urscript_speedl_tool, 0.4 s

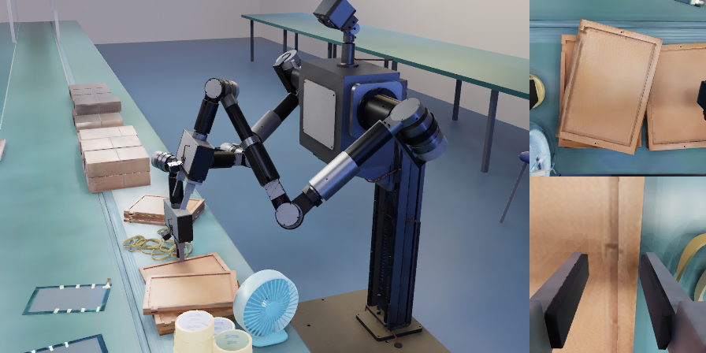R -258 857 1642, 1 100 -1, -41 1 91, 26. L -215 577 1420, -32 94 -12, -34 0 94, 82. Base. Head 0 49. Camera 894, 0 34 94, 100 0 0

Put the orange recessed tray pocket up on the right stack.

speedl(in_tool([0.007, 0.010, 0.009, -0.02, 0.02, 0.00]), a=5) # right
rq_move(180) # right
speedl(in_tool([0.000, 0.000, 0.000, 0.00, 0.00, 0.00]), a=5) # left
rq_move(0) # left
set_base([0.000, 0.000, 0.000])
set_head([0.00, 0.00])
